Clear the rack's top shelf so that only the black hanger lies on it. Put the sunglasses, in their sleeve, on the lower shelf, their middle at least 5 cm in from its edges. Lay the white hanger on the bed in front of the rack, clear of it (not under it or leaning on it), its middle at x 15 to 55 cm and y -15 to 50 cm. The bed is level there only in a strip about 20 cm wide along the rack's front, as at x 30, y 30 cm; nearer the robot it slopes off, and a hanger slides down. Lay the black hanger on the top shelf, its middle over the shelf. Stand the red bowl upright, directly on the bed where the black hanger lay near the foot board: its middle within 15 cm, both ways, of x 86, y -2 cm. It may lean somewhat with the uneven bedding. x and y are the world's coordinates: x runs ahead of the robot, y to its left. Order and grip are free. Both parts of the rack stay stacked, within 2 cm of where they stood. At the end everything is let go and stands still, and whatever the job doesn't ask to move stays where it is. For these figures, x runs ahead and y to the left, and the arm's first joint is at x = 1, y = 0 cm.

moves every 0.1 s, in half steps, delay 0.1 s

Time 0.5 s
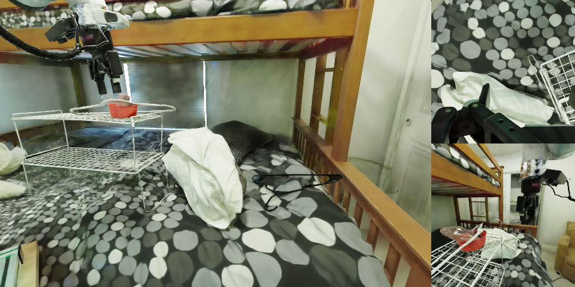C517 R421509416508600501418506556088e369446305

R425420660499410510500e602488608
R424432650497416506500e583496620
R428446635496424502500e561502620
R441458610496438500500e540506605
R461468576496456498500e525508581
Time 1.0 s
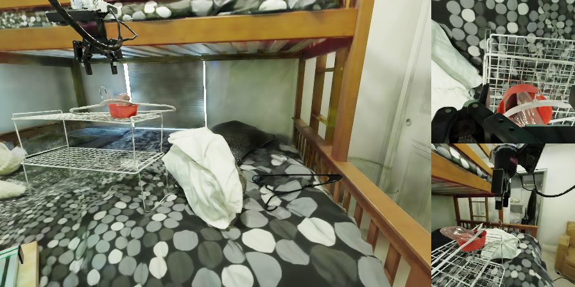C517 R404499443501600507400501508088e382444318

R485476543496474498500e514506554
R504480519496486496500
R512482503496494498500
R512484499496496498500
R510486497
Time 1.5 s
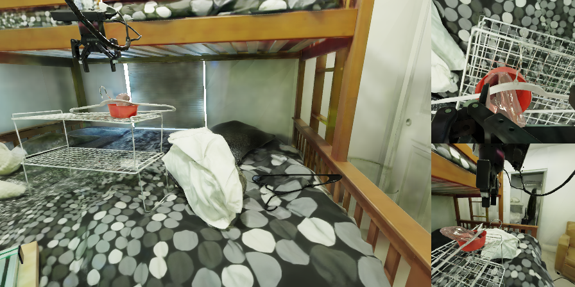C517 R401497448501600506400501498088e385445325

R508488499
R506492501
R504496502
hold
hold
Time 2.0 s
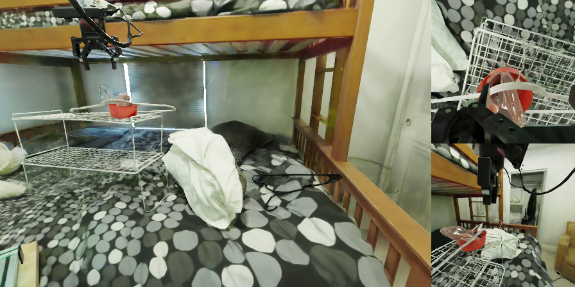C517 R402496448502600505400502496088e385445326

hold
hold
hold
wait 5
R500524500500500500477
R500548502500500500477
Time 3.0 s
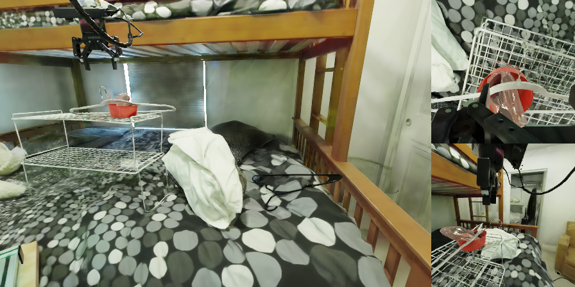C517 R402496448502600505400502496086e385445327

R500578504500500500460
R501598508502500498470
R501596510504500498477
R501586508504500498487
R499572506
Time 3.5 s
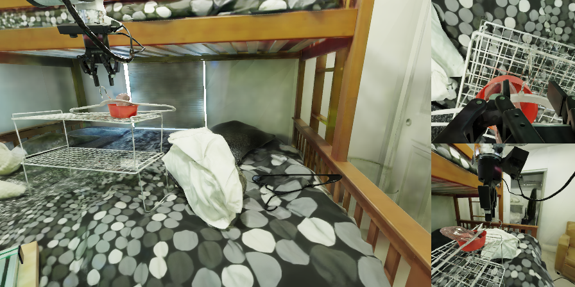C517 R402509449502600502400502496044e385445327

R500562504506500499500
R500542504506500499500
R500526504506500499500
R500514504506500499500
R500510504506502499500
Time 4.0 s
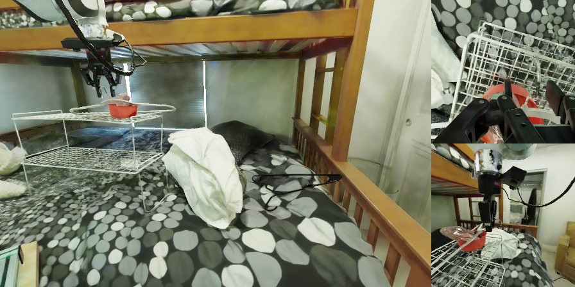C517 R402516449502600502400502496044e385445328

R500508504506502499460
R500508502506502499460
R500508500504502500460
R498504496504502500468
R498500496502502500477
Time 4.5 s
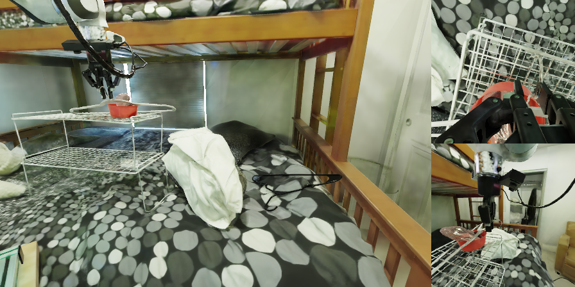C517 R403517450502600504400502496013e385445327

R499498494502502500487
R498498496500502500495
R500498500500502500495
R500498502500500500495
hold
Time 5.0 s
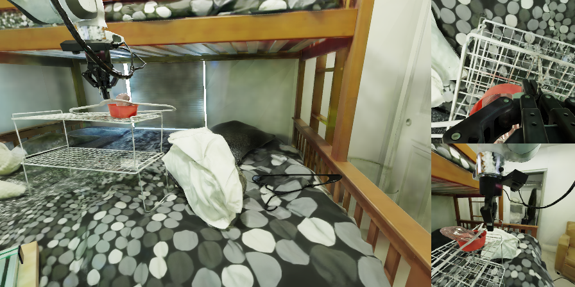C517 R402517449502600505400502496005e385445326

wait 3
R499488512
R498478520
R496462538
R492452551
R488446565
R485444575494500501495
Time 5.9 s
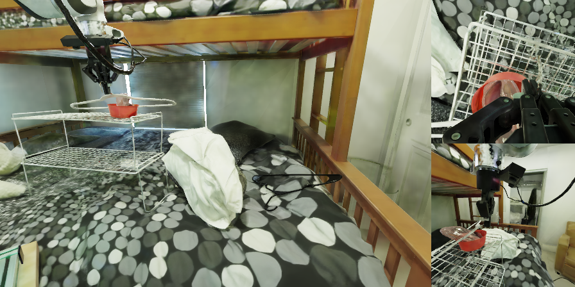C517 R402511454503600508400503496005e385446329

R486426567492502501495
R489410557492502501495
R496390536492500501495
R500376518494500501495
R501410510494500501495
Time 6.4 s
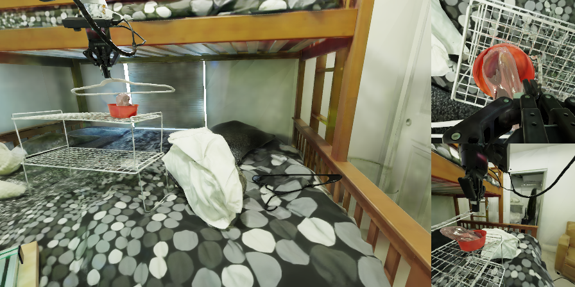C517 R400494461502600508400503497005e386448338

R499448508494500501495
R499484508492500501495
R499502510492500501495
R499506508492500501495
R497504506492500501495
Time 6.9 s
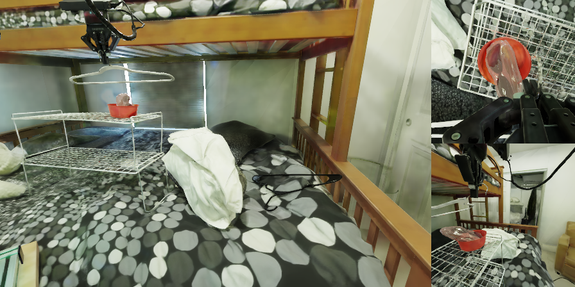C517 R401488462502600507400502497005e386449341

R498500504
R498494504
R500492502
R500494500
R500496498
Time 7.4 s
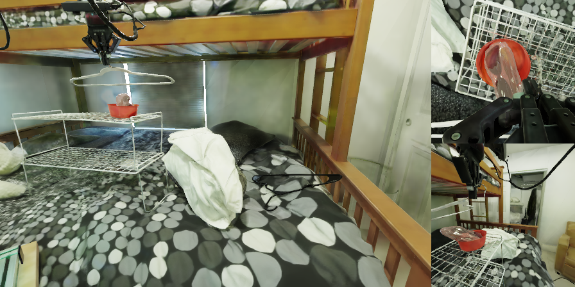C517 R400488463502600504400502497005e387450344

hold
R500502496
R502502496
R502502496
R502502496
R492506469500502500495
R483508440500506500495
R481508435502506500495
R475508417502508500495
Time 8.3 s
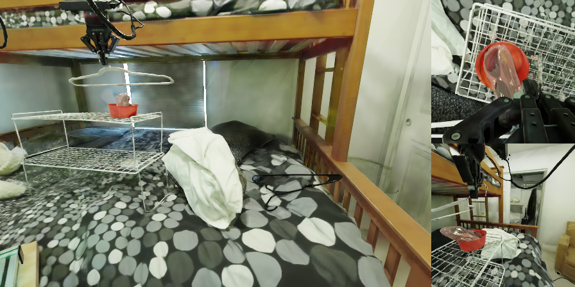C517 R399488459502600503400502499005e386449341

R474508408504508500495
R471512400506510501495
R475514419508508501495
R473518416508508501495
R472520414508508501495
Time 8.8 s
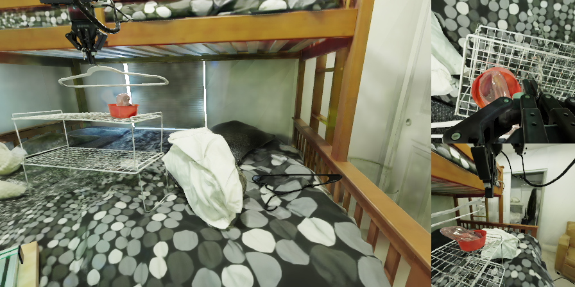C517 R395488444502600502400502504005e384445326

R469522406508510501495
R472520424508508501495
R471520422508508503495
R469522418508508503495
R466526412507510505495
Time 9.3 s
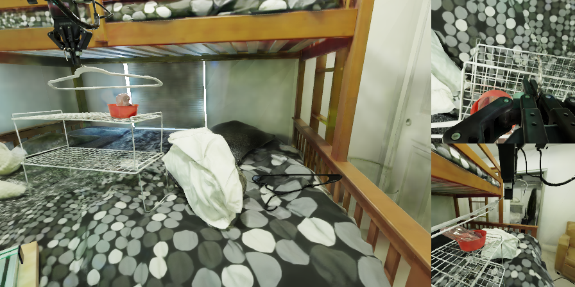C517 R391489429503600501400503509005e382444311

R470524430509508505495
R466530428509508505495
R464538425509508505495
R461546419507508507495
R467540436507506507495
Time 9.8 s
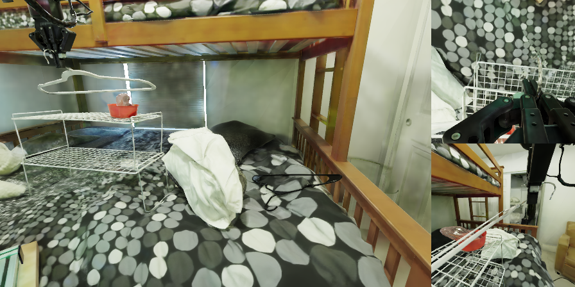C517 R387493415504600500401504515005e379446297

R469550438507508507495
R469562440507508507495
R465574438507508507495
R469562452507506507495
R473570459507506507495
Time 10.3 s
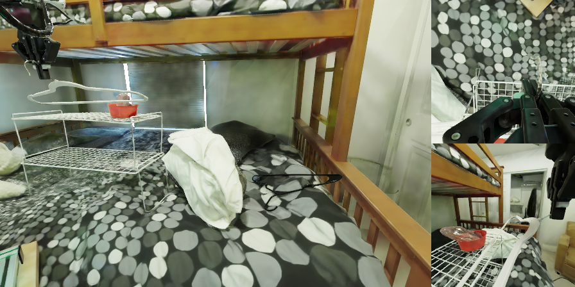C517 R383502404504600499402504520005e378449286

R474580465507504509495
R474594467505504509495
R477578475505504507495
R478582481505504507495
R479586488505504507495
